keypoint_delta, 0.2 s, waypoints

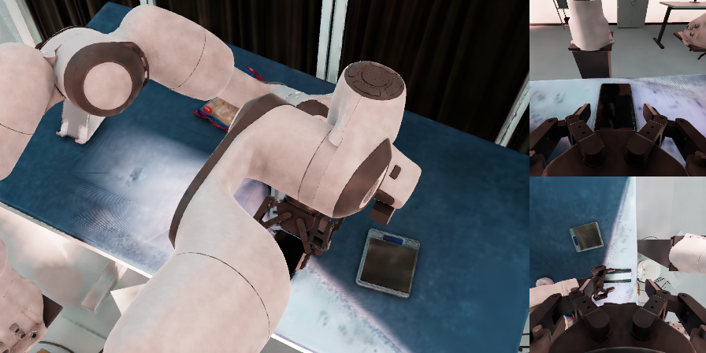R 114 893 493, -4 100 -1, -51 -3 -86, 85. L 31 1154 562, -42 57 -71, -86 -1 51, 85. Camera 1193, 0 84 54, 100 0 0

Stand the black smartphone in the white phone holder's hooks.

L497513492503507503504506504
